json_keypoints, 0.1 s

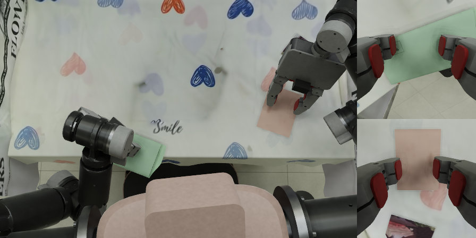R 316 -327 37, -26 12 -96, 44 90 -1, 67. L 269 164 21, 9 -9 -99, -75 -67 -1, 90. Camera 81 16 1173, 19 -2 -98, -11 -99 0
{"right": {"points": [347.3, -341.6, 152.4, 297.5, -366.2, 37.6, 335.2, -288.3, 37.2]}, "left": {"points": [258.7, 174.7, 140.6, 228.1, 127.7, 21.2, 309.9, 200.8, 21.8]}}

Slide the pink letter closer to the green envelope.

{"right": {"points": [348.4, -340.5, 149.5, 299.0, -364.0, 34.7, 335.6, -288.4, 34.3]}, "left": {"points": [258.4, 174.6, 140.5, 228.0, 127.8, 21.0, 309.6, 200.6, 21.8]}}
